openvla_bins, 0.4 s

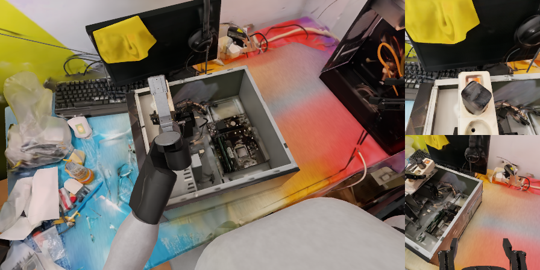R 408 -98 515, -58 -25 77, 72 -60 34, 70. L -123 -79 759, -21 -44 88, 97 -23 12, 60. Camera 832, 0 -45 -89

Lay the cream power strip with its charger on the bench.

128 128 128 128 128 128 255 125 122 111 125 134 139 70
